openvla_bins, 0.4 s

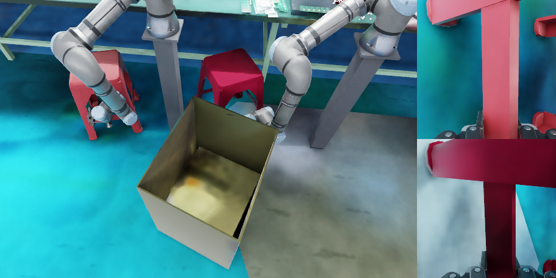R 160 -91 1772, -19 1 98, -27 -96 -5, 26. L -634 -132 1762, -15 2 99, -16 -99 -1, 31. Camera 1555, 1 -56 -83

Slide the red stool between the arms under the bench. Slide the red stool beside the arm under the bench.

143 125 130 128 133 131 1 128 121 133 128 129 130 1
